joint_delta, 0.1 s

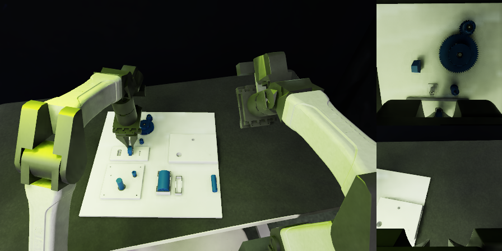R joints 0 73 60 -38 0 1, 316 -250 156, 63 0 -77, -1 -100 -1, 30. L joints -24 129 107 -60 -3 -12, 392 81 41, 15 0 -99, -20 -98 -3, 10. Camera -115 1 703, 64 -13 -76, -19 -98 0

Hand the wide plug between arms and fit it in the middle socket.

R500499500500500500499 L499508510495499499490
